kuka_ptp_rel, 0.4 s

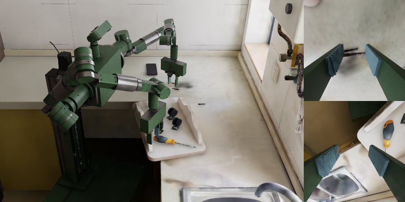R joints 49 76 -46 -97 139 65 -117, 385 -248 168, 0 0 -100, 21 98 0, 59. L joints -13 27 1 -137 -102 93 30, 297 411 56, 0 0 -100, -97 26 0, 42. Camera 775 -1443 1226, -26 78 -56, 95 31 0

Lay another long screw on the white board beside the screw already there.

R: GRIP(58.8)
L: PTP_REL {A1 0.06, A2 2.16, A3 -0.06, A4 0.19, A5 -0.20, A6 -0.32, A7 -2.49}
L: GRIP(37.4)
